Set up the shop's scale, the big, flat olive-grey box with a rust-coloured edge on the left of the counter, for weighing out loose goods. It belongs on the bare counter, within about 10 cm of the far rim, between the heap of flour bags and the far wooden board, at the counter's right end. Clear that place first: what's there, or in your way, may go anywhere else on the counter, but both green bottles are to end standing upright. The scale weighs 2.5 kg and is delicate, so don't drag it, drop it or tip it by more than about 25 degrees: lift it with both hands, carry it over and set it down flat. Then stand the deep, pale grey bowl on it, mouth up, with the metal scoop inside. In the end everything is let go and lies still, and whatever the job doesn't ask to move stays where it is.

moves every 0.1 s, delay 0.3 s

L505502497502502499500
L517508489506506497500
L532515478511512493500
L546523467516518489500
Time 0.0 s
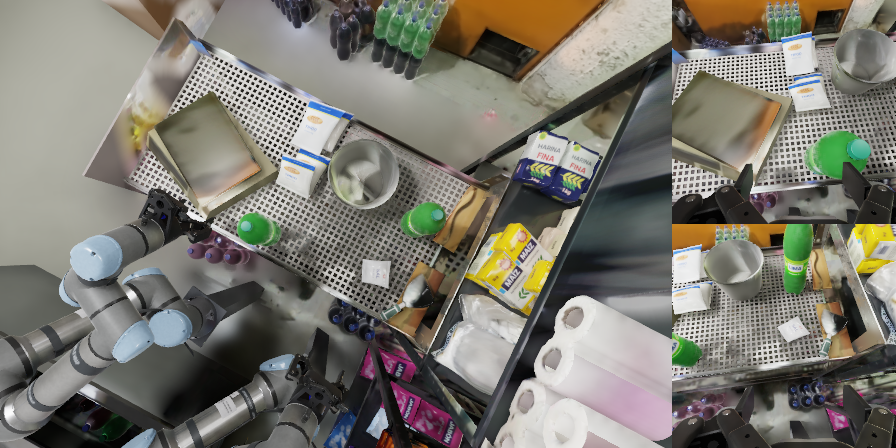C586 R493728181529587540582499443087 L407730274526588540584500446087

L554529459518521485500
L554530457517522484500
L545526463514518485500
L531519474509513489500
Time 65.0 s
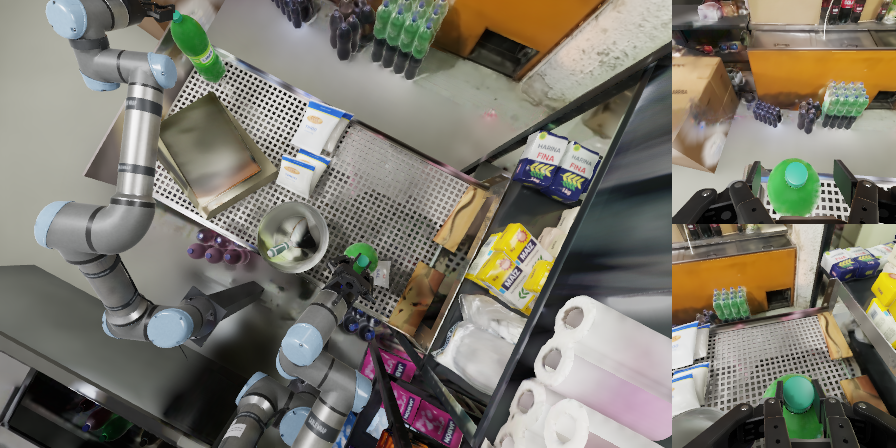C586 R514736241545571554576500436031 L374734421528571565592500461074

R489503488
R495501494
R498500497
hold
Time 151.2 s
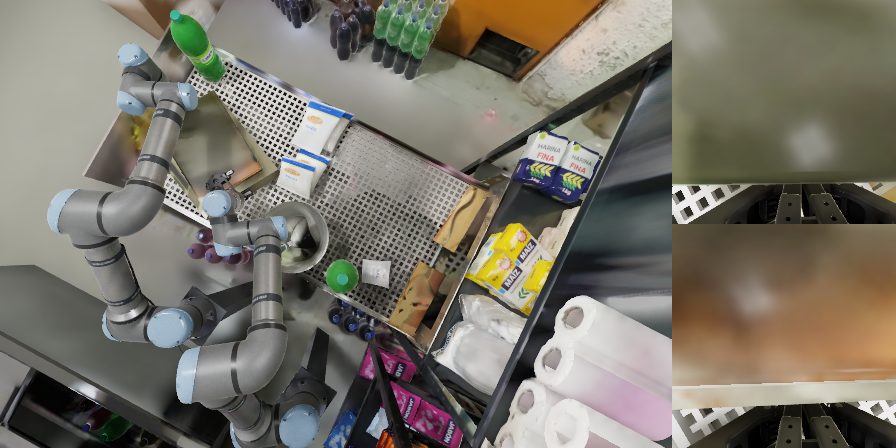C586 R408828295497598518585493553000 L353825376510598483415500447000

R496487507 L505493497
R496487507 L505492497
R496487507 L505492497
R496489507 L505494497
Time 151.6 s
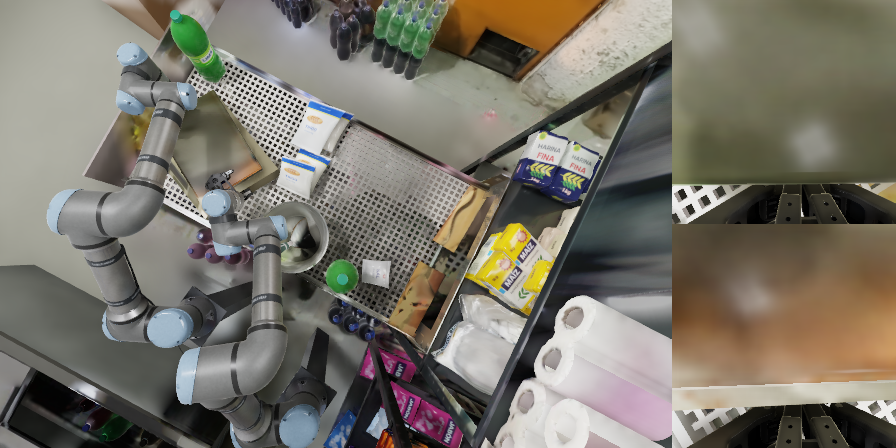C586 R408827295497598517585493553000 L353824376510598483415500447000

R496490507 L505494497
R496491507 L505495497
R496491506 L505496497
R496492506 L505497496
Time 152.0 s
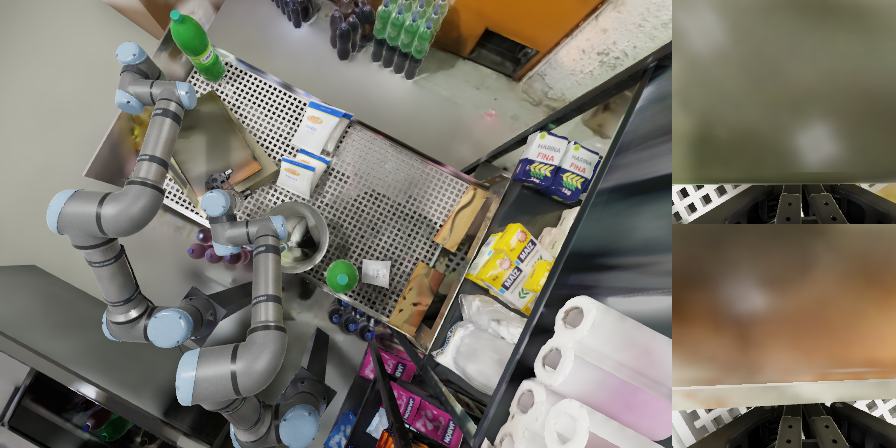C586 R408826295497598518585493553000 L353823376510598483415500447000

R496492506 L505497496
R496493506 L505498496
R496493506 L505498496
R496493506 L505498496
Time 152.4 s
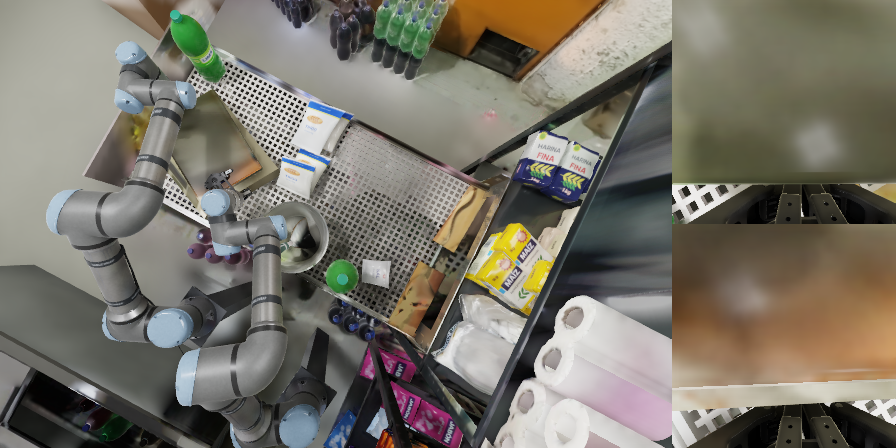C586 R408825295497598518585493553000 L353822376510598483415500447000

R496493506 L505498496
R496493506 L505498496
R496494507 L505498497
R496494506 L505498497
R496494506 L505498497
R496494506 L505498497
R496494506 L505498497
R496494506 L505498496
R496494506 L504498496
R496494506 L504497496
R496494506 L504497497
R496494506 L504496497
R496493506 L504496497
R496493506 L504495497
R496493506 L504495497
R496493506 L504496497
R496493506 L504496498
R496493506 L504497498
R496493506 L504497497
R496493506 L504497497
R496493506 L504497497
R496493506 L504497497
R496493506 L504497497
R496493506 L504497497
R496493506 L504497497
R496493506 L504497497
R496493506 L504497497
R496492506 L504496497
R496491506 L504495497
R496490506 L504494497
R496488506 L504492497
R496487506 L504491497
R496486506 L504491497
R496487506 L504491497
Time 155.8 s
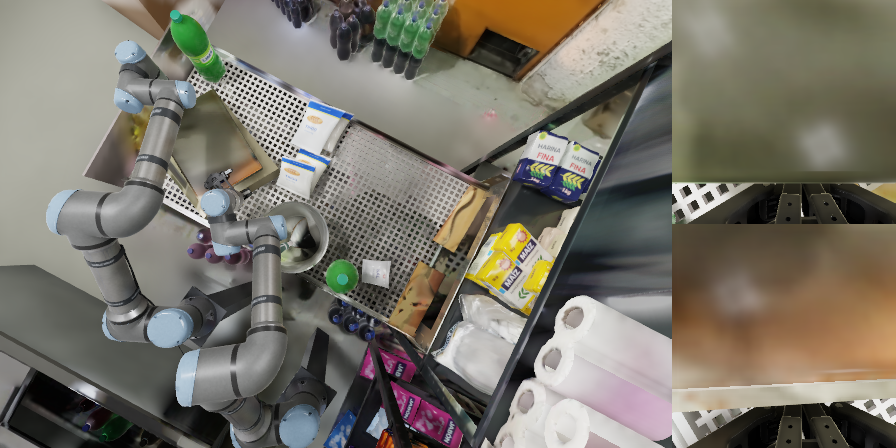C586 R408825295497598518585493553000 L353822376510598483415499447000

R496487506 L504491497
R496488506 L504492497
R496490506 L504493497
R496491506 L504495497
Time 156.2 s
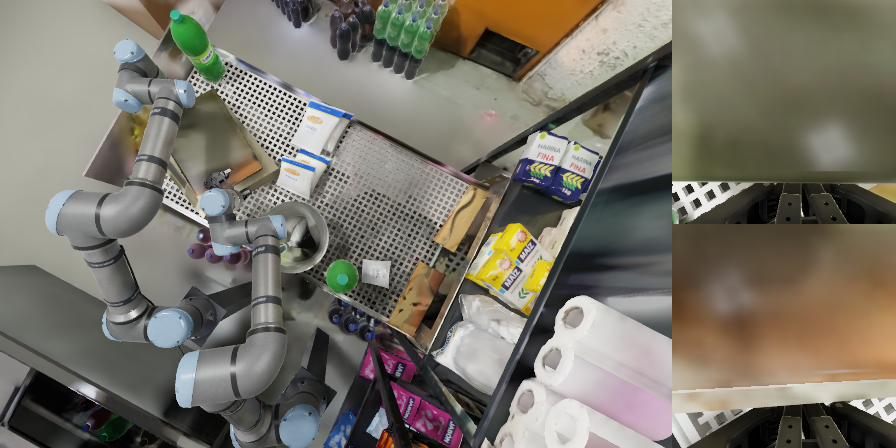C586 R408824295497598518585493553000 L353820376510598483415499447000

R496491506 L504496497
R496492506 L504496497
R496492506 L504496497
R496492506 L504496497
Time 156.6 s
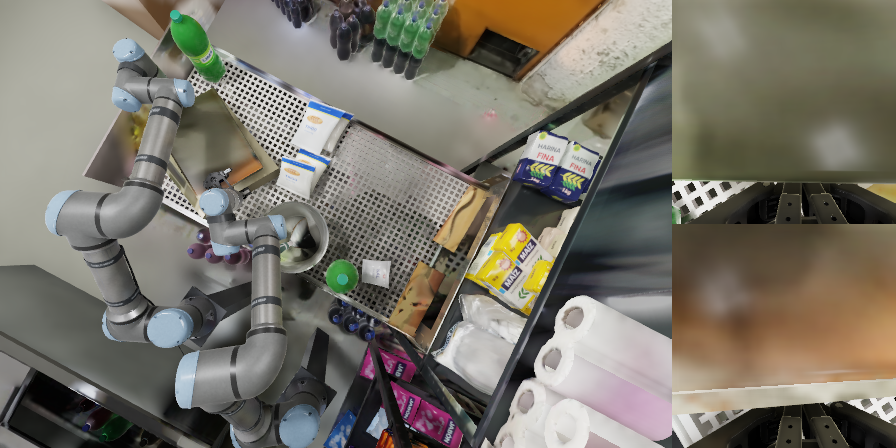C586 R408823295497598518585493553000 L353819376510598483415500447000

R496492506 L504497497
R496492506 L504497497
R496492506 L504497497
R496492506 L504497497
R496492506 L504497497
R496492506 L504497497
R496492506 L504497497
R496494506 L504499497
R496495506 L504501497
R496496506 L504502497
R496496506 L504502497
R496497506 L504503497
R496498506 L504504497
R496499505 L504505496
R496500505 L504506496
R496500505 L504504496
R496500505 L504504496
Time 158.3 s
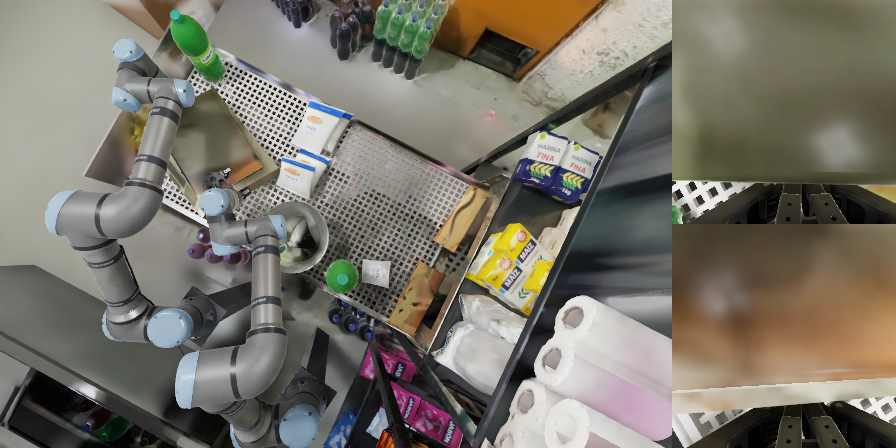C586 R408823295497598518585493553000 L353819376510598484415500447000

R496500505 L504504496
R496500505 L504503496
R496500505 L504503496
R496500505 L504504496
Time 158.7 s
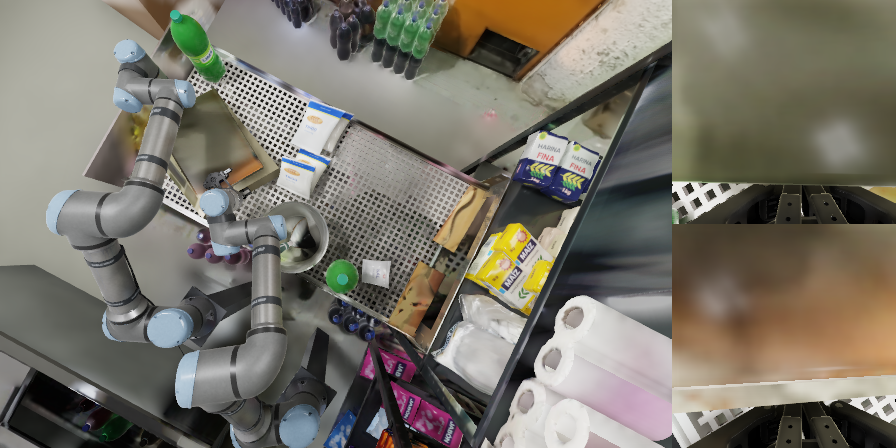C586 R408823295497598518585493553000 L353821376510598484415500447000

R496500505 L504503496
R496500505 L504503496
R497501505 L504504496
R497500505 L504504496
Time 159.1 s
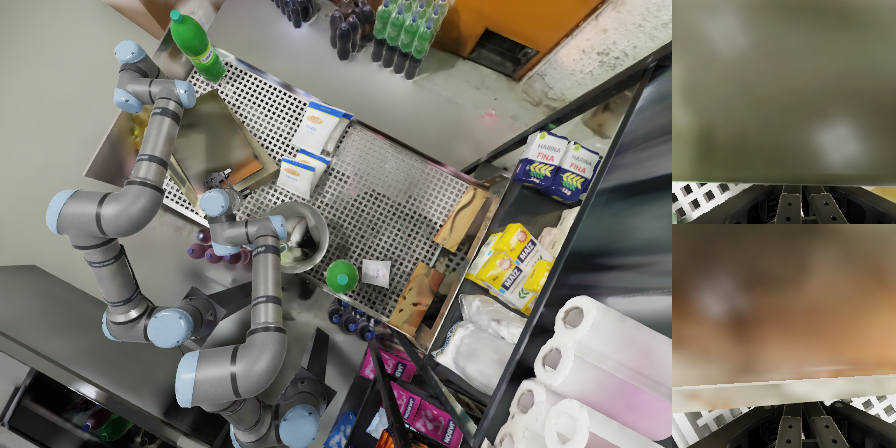C586 R408824296497598518585493553000 L353822376510598483415500447000

R497500505 L504503496
R496499505 L504502496
R496499505 L504501496
R496498505 L504501496
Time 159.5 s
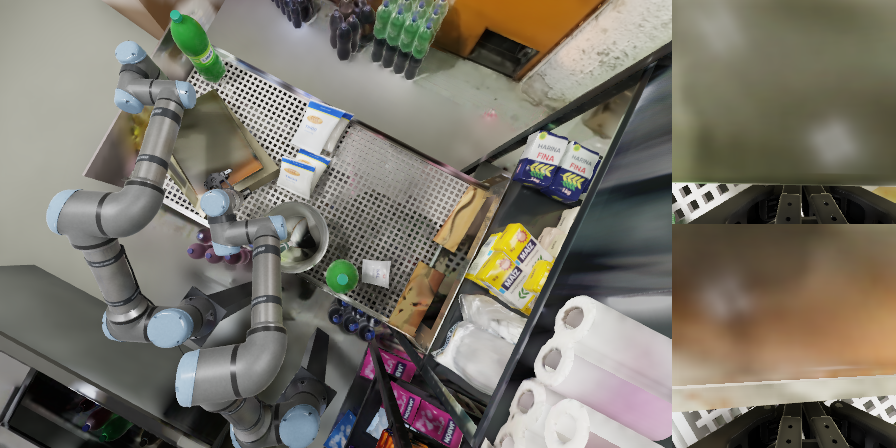C586 R408824295497598518585493553000 L353822376510598483415500447000

R496497505 L504500496
R496496505 L504499496
R496496506 L504499496
R496496506 L504499496
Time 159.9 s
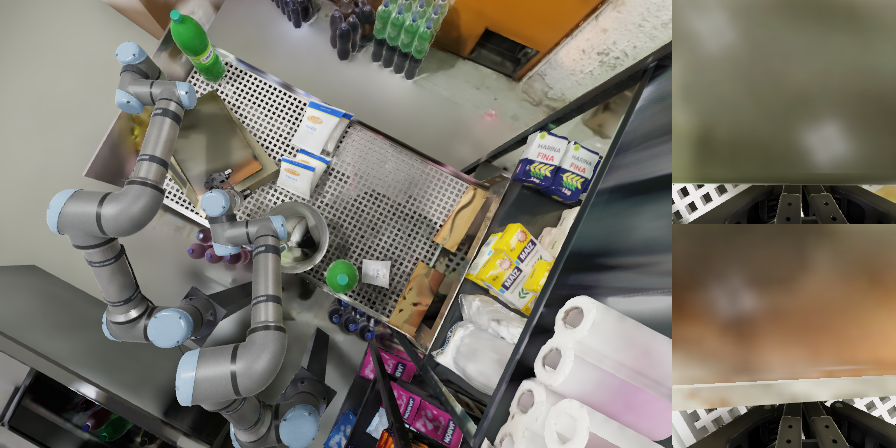C586 R408825295497598518585493553000 L353823376510598483415500447000

R496496505 L504499496
R496496505 L504499497
R496496506 L504499496
R496496506 L504499496
R496496506 L504499497
R497497505 L504499497
R497497505 L504498497
R497497505 L504499496
R497497505 L504499496
R497497504 L504499496
R497497504 L504499496
R497497505 L504499497
R497496505 L504499497
R497496505 L504498497
R497496505 L504498497
R497496505 L504498497
R497496505 L504498497
R497496505 L504498497
R497496505 L504498497
R497496505 L504498497
R498497504 L504498497
R498497504 L504498497
R498497504 L504498497
R498497504 L504498497
R498497504 L504498497
R498497504 L504498497
R497497504 L504498497
R497496504 L504498498
R497496504 L504498498
R497496504 L504498498
R497496504 L504498498
R497496504 L504498498
R497496504 L504498498
R497496504 L504498498
R497496504 L504498498
R497496504 L504497499
R497497504 L503497499
R497497504 L503497499
R497497504 L503497499
R497497504 L503497499
R497497504 L503497499
R497497504 L503498499
R497497504 L503498499
R497497504 L503498498
R497497504 L503499498
R500500500500500500500 L500500500500500500500
R500500500
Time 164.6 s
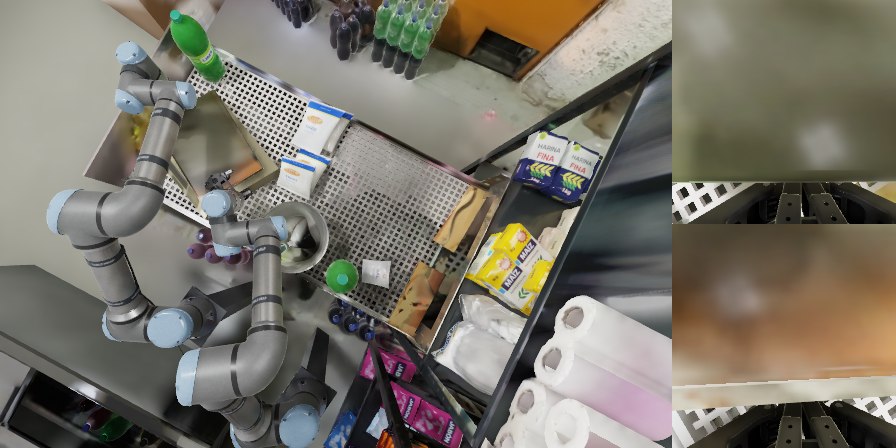C586 R408826295497598518585493553000 L353823376510598483415499447000

L503503497
L503503497
L503503497
L503501497
L503501497
L503501497
L503501497
R501498498 L501498500
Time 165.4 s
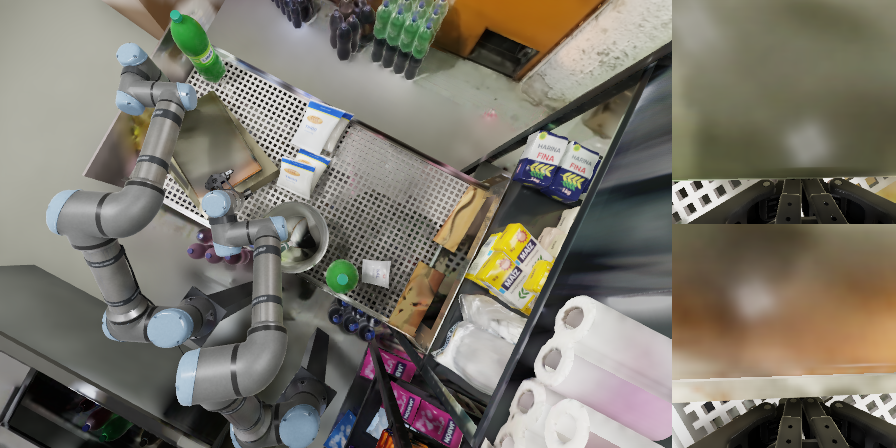C586 R408826295496598518585493553000 L353823376510598484415500447000

R502496496 L500496502
R502496496 L500496502
R502497497 L500497503
R502498498 L500498502
hold
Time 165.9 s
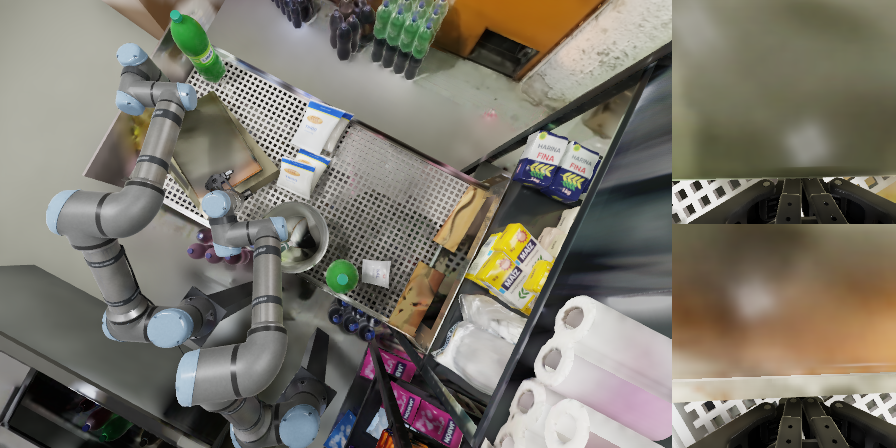C586 R408825295496598519585493553000 L353823376510598483415499447000

hold
hold
hold
hold
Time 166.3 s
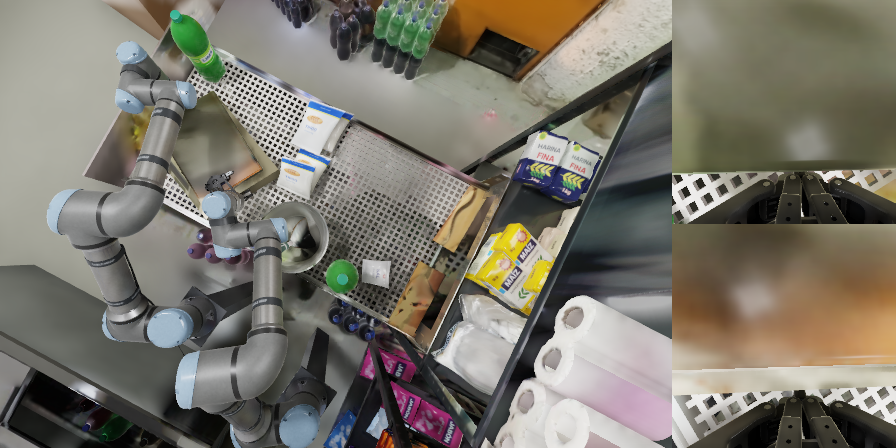C586 R409825294496598519585493553000 L353823376510598483415499447000

R498493502499500499500
R496478504497500498500
R495470506497500498500
R495472505497500498500
R496479504
R498488502
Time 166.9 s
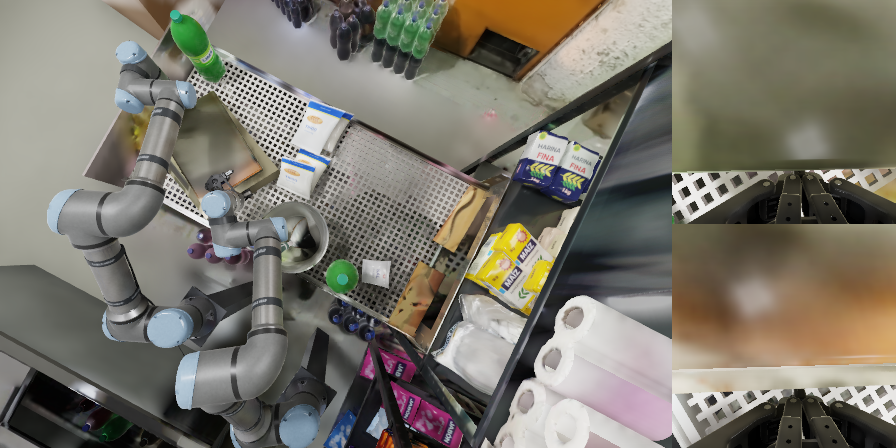C586 R409824294497598518585493553000 L353822376510598483415500447000

R498493502
R499496501
R499498501
hold
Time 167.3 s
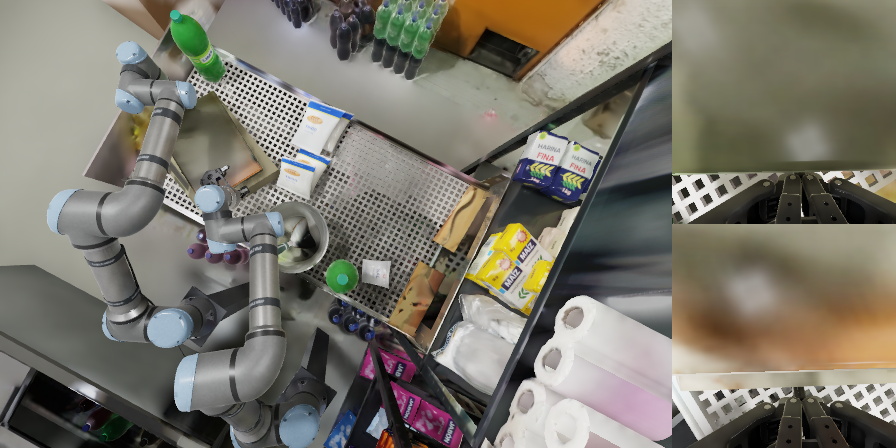C586 R408818295498599515584493553000 L353823376510598483415499447000

hold
hold
hold
L500502501
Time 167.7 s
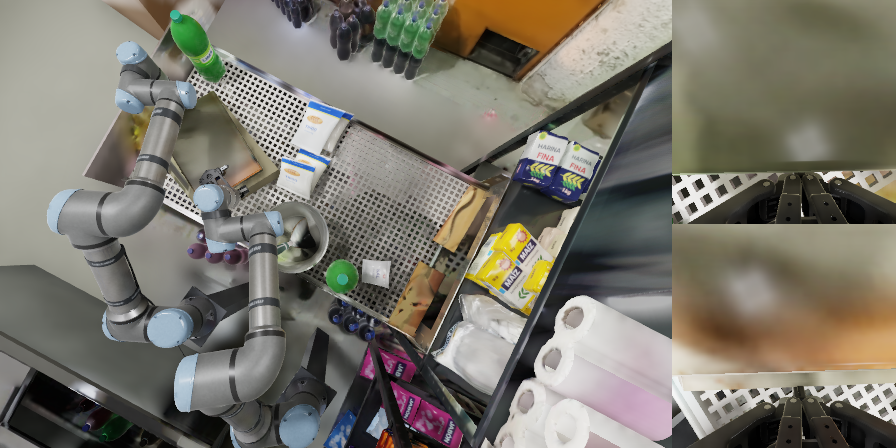C586 R408817295498599515584493553000 L353823376510598483415499447000

L499506502499500499500
L498508502
L498508502
L499508500
L499506500
L500504500
L500504500
L500503499
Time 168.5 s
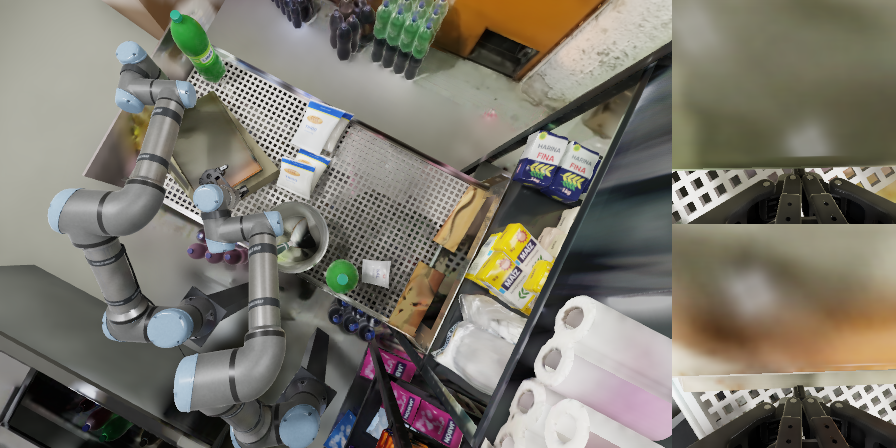C586 R407817296498599515584493553000 L353824377511598483415500447000

L500503499
L500502499
hold
hold
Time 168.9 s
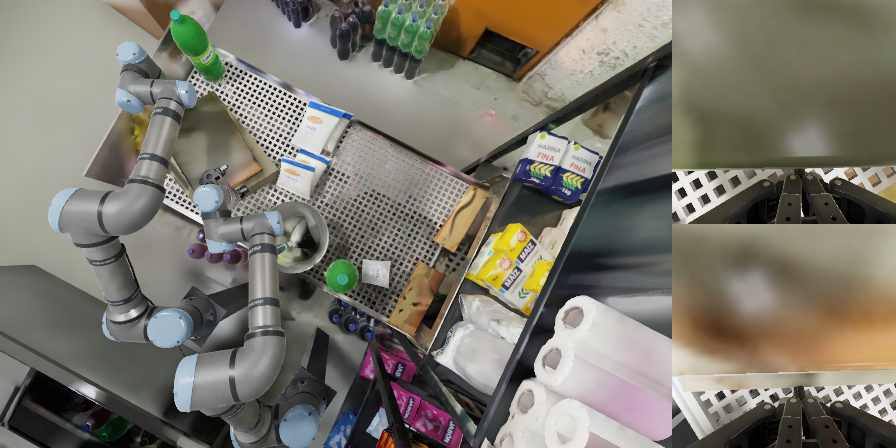C586 R407817295498599515584493553000 L353824377511598482415500447000

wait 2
R500500501
R499500502 L501500498
R498500503 L502499498
R498500503 L502499498
R498500503 L502498499
R498500503 L503496499
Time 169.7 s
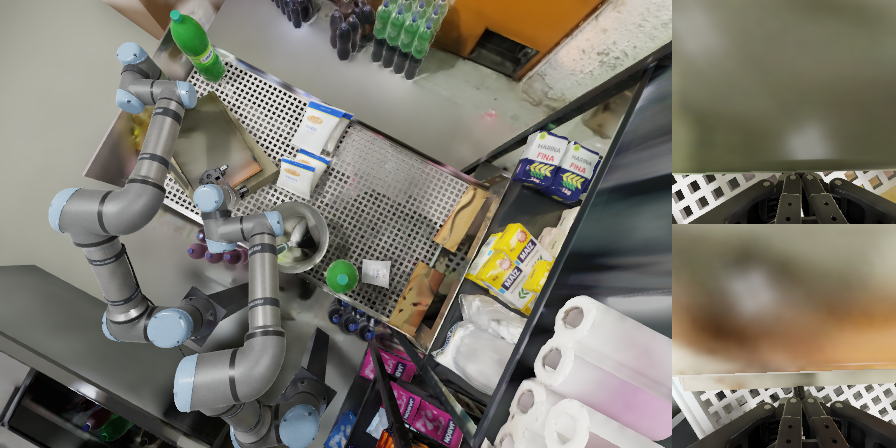C586 R407817295498599515584493553000 L353825376511598482415500447000

R498500503 L503496500
R498500503 L503497500
R497499502 L503498500
R497499502 L503498500
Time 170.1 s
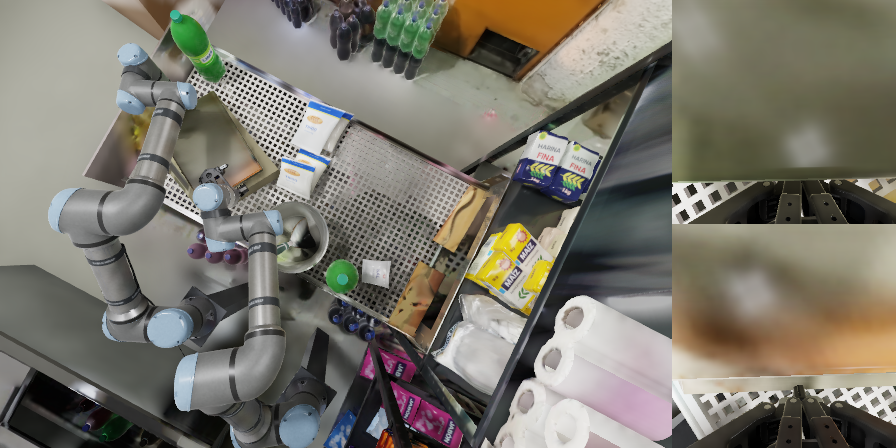C586 R407817296498599515584493553000 L353826376511598482415499447000

R497499502 L503498500
R497500502 L503498500
R497500502 L503498500
R497500502 L503498500
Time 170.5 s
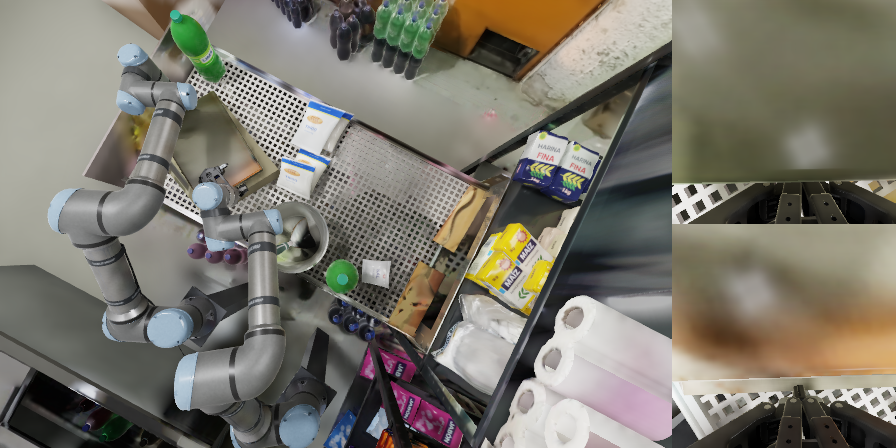C586 R407817296499599515584493553000 L353826375511598482415500447000

R498500502 L503498500
R498500502 L503498500
R497500502 L503498500
R497500502 L503498500
R497500502 L503498500
R497500502 L503498500
R497500502 L503498500
R497500502 L503498500
R498500502 L503498500
R498500502 L503498500
R497500502 L503498500
R497500502 L503498500
R497500502 L503498500
R497500502 L503498500
R497500502 L503498500
R498500502 L503498500
R498500502 L503498500
R497500502 L503498500
R497498503 L504497499
R496496503 L504496499
R496494503 L505496499
R495492504 L506496499
R495490505 L507495498
R496490506 L507494498
R500500500500500500500 L500500500
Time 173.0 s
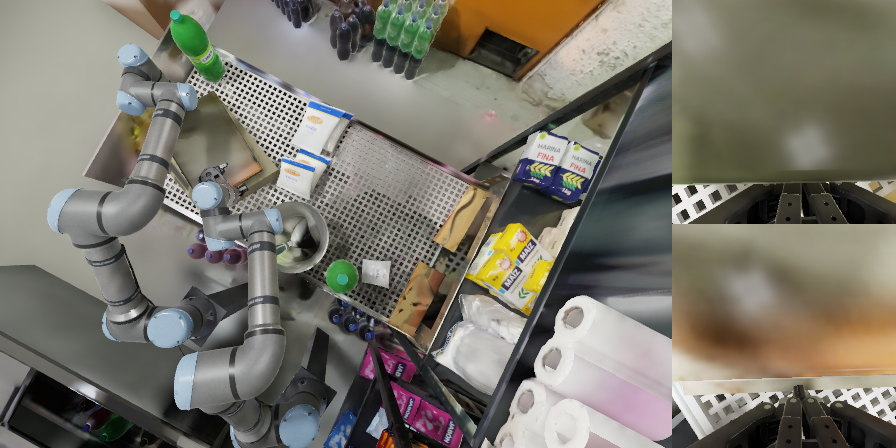C586 R407817296499599514584493553000 L353826375511598482415500447000

hold
R500500500 L499500501
R500504497 L499500502
R500504497 L497504504
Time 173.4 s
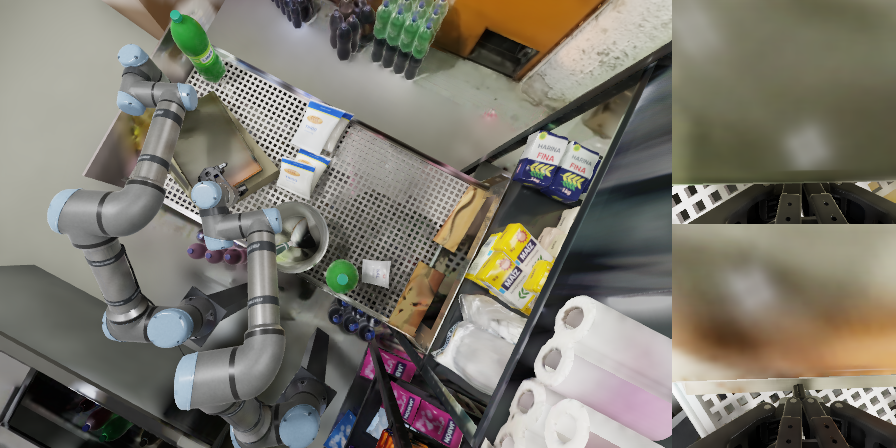C586 R407816296499599514584494553000 L353826375510598482415499447000

R500504497 L497504504
R500503498 L497503504
L498502503
L499501502
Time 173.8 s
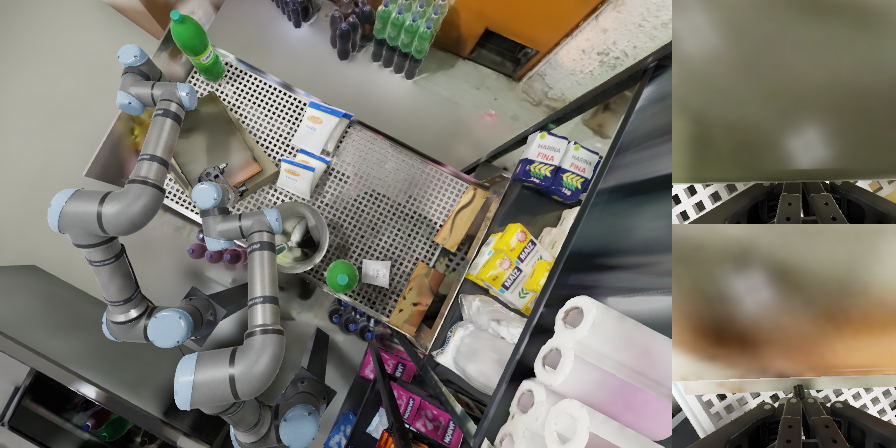C586 R407817296499599514584493553000 L353826375511598482415500447000

hold
hold
hold
hold
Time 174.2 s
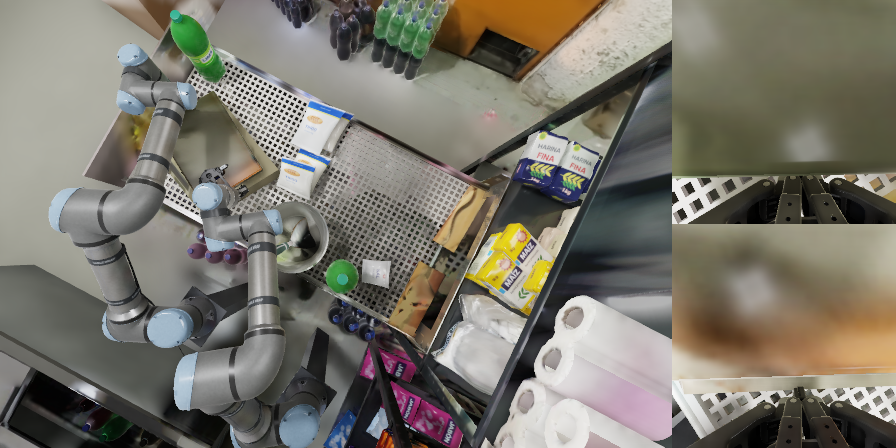C586 R407818295499599514584493553000 L352827376511598482415500447000

R503499495 L499497503
R506499490 L497495506
R507504490 L497489506
R506508491501500501500 L498485504
R505512494 L499482502
R503514497 L500481501
R502514498502500501500 L501480500
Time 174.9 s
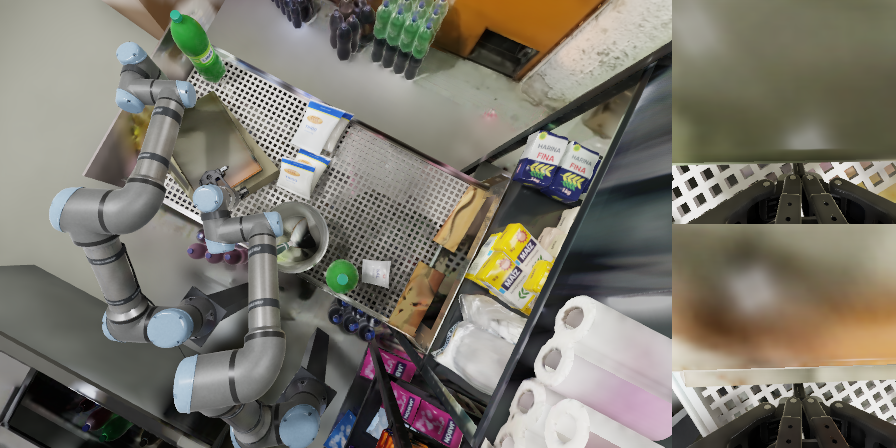C586 R408817294499599514584493553000 L352826377511598482415500447000

R502513499 L501479500
R501514499 L502480500
R501514499 L502482500
R501512499501500501500 L502485500
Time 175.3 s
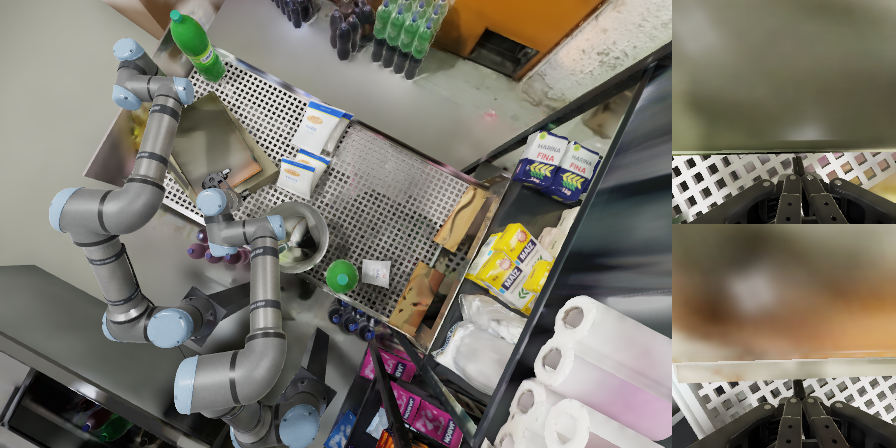C586 R409820293498599515585493553000 L352822378511598482415500447000

R501512499 L502489500
R501512499 L502492500
R501512498 L502494500
R501512498501500500500 L501496500
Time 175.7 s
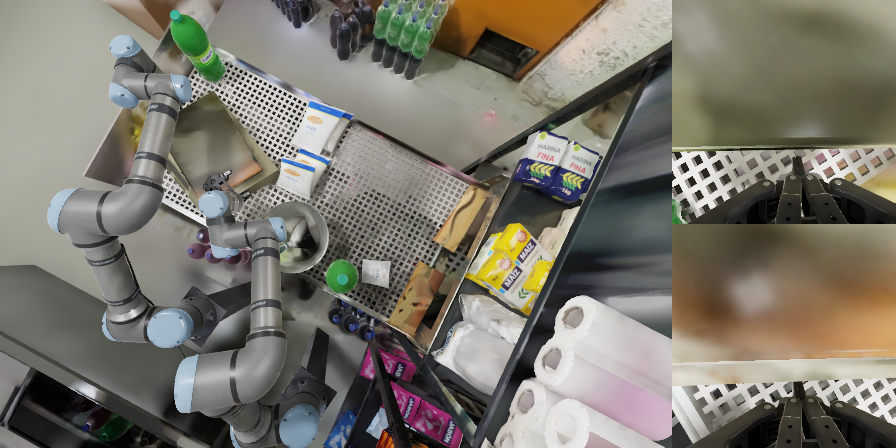C586 R409822293498599517585493553000 L352818378511598482415500447000

R501512498 L501497500
R501511499 L501498500
R501511499
R502510499500500501500
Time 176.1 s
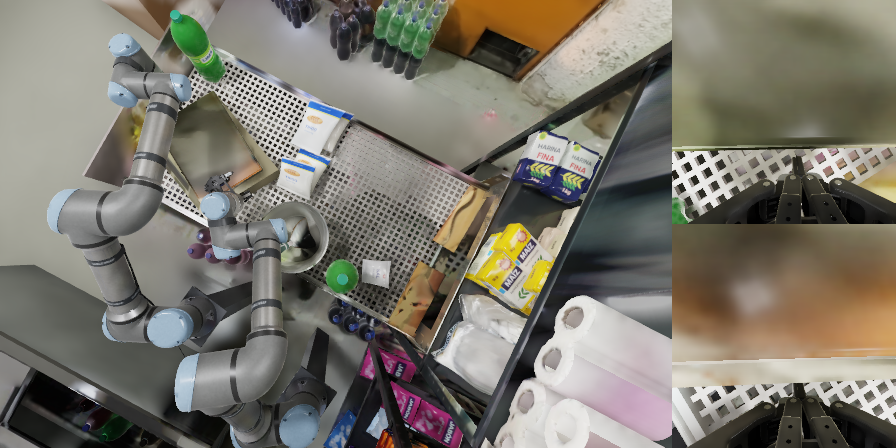C586 R409824293497598518585493553000 L352817378511598482415500447000

R501510499
R501509499
R501508499
R501508499500500500500
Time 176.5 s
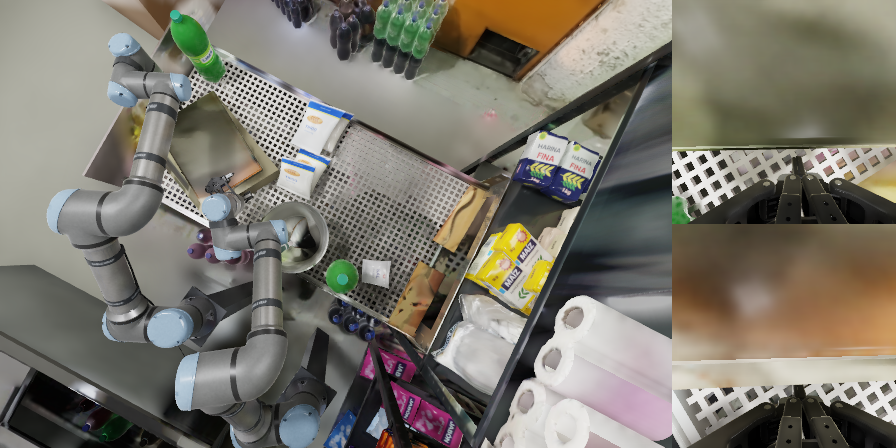C586 R409826293497598519585493553000 L352816378511598482415500447000

R501508499
R501508499
R501508499501500500500
R501508499
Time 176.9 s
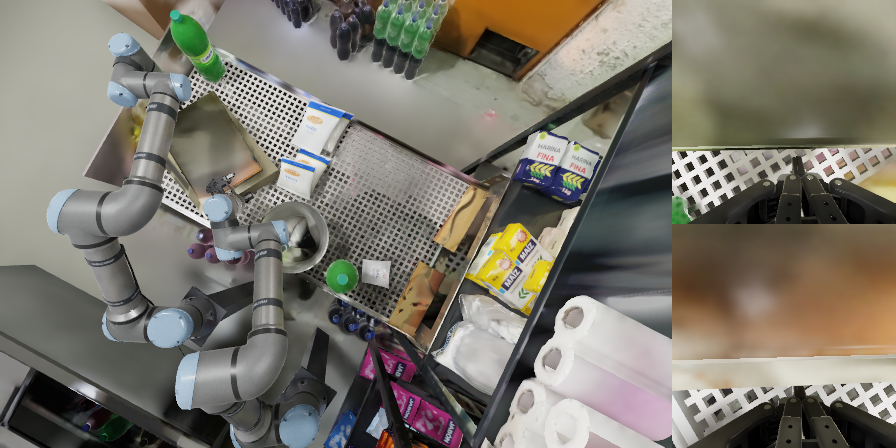C586 R409827293496598519585493553000 L352816378511598482415500447000

R501508499
R501508499
R501508499
R501507499
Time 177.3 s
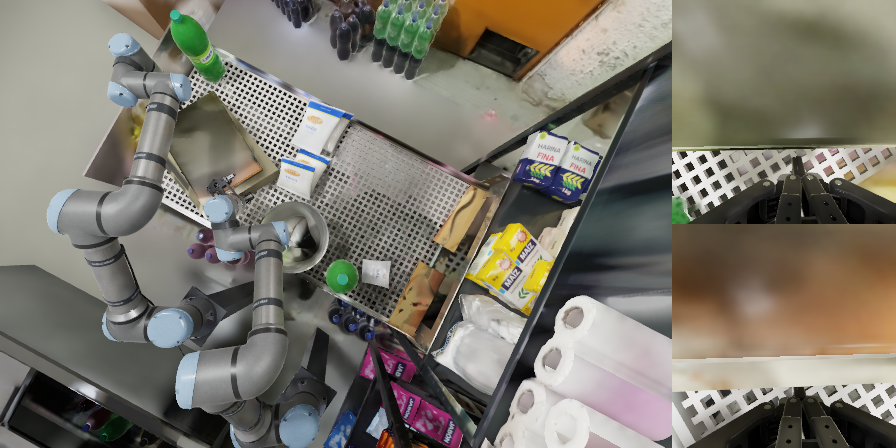C586 R409828293496598520585493553000 L352816378511598482415500447000

R501506499
R501505499
R501504499
R501504499
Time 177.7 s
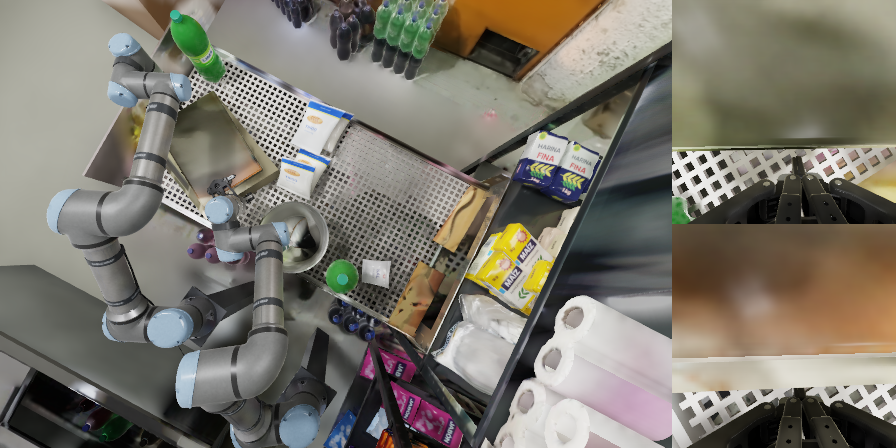C586 R409829292496598520585493553000 L352816378511598482415500447000

R501503499
hold
hold
hold
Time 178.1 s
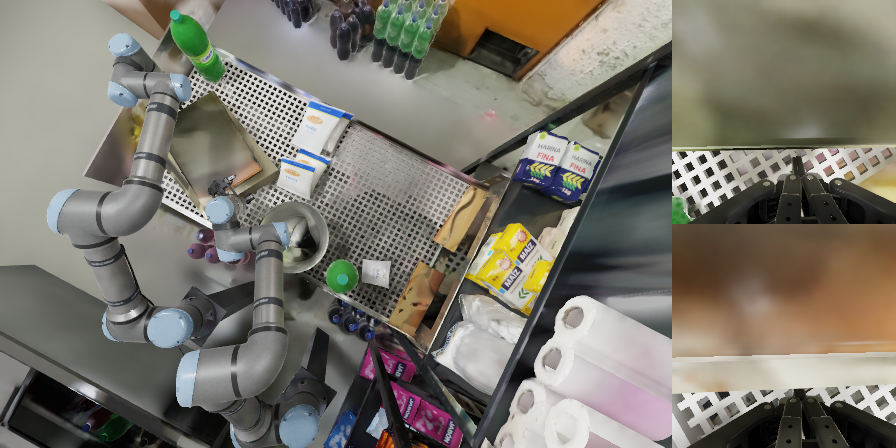C586 R409830292496598520585493553000 L352817378511598482415500447000

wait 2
R500498501 L500499499
R499498502 L501499499
R499498503 L501498498
R498498504 L501497497
R498499504 L502496497
R498499504 L502495498
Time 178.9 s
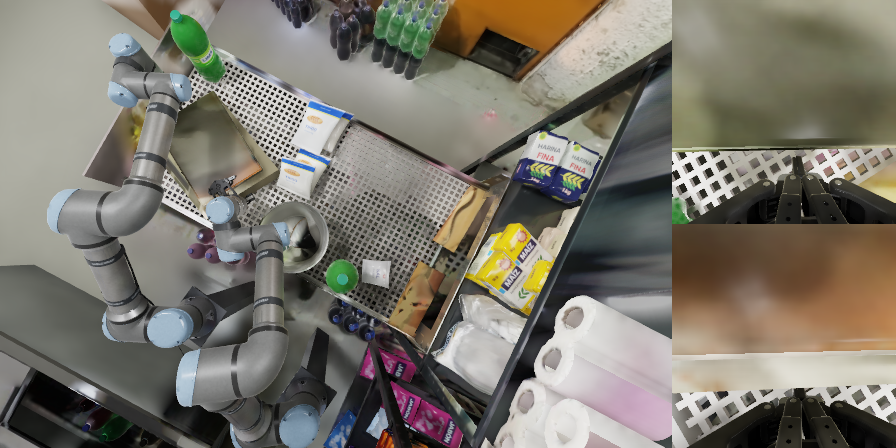C586 R409830292496598520585493553000 L352817378511598482415500447000

R498500504 L503495498
R498499504 L503495498
R498500504 L504495498
R498499504 L503495498
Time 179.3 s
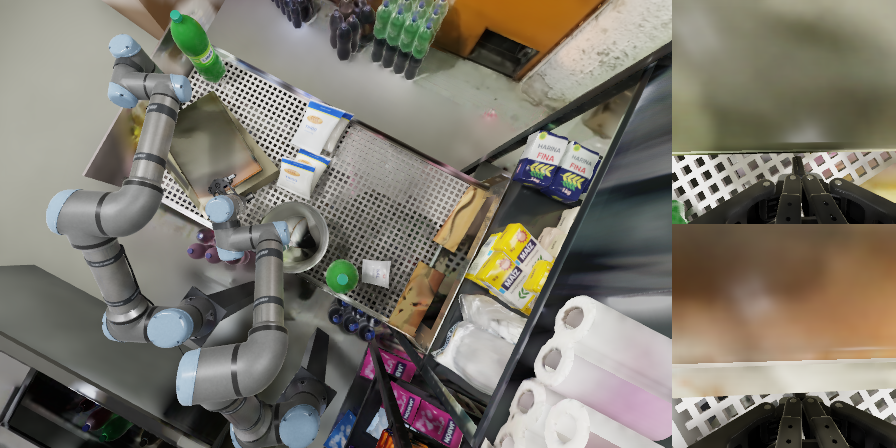C586 R409830293496598520585493553000 L352817377511598482415499447000

R498500503 L503496499
R498500502 L502496499
L502497500
L502497500
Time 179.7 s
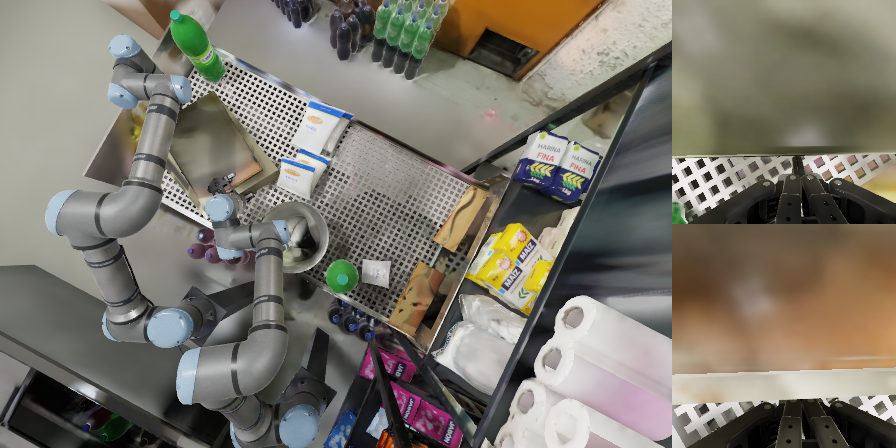C586 R409830294496598520585493553000 L353816376511598482415499447000

L502497500
L501498500
hold
hold
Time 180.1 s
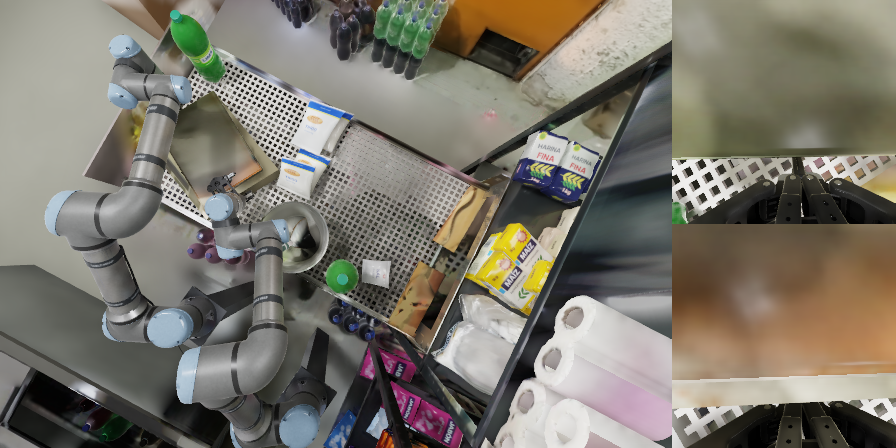C586 R409830294496598520585493553000 L353816376511598482415500447000

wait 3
L500500500
R499500501 L501500499
hold
R499500502 L502500498
R499499502 L502500498
R499499502 L502500498
R499499502 L502500499
R499499502 L502500499
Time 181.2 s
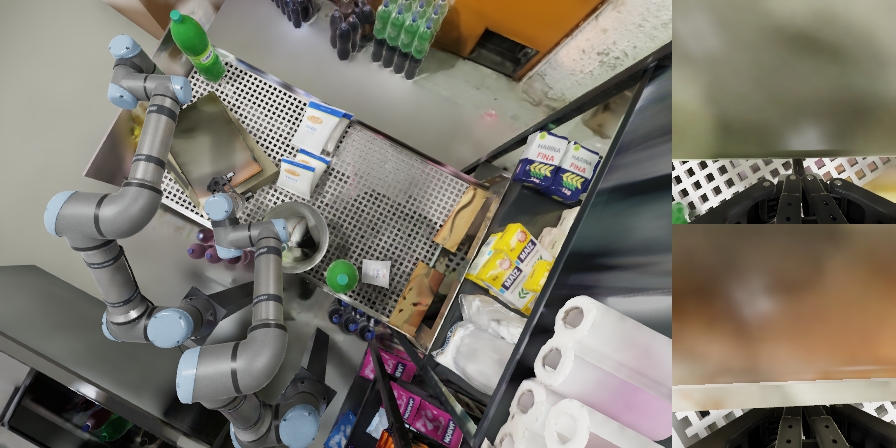C586 R408830295496598520585493553000 L353816376511598482415500447000

R499499502 L502500499
R499499502 L502500499
R499499502 L502500499
R499499502 L502500499
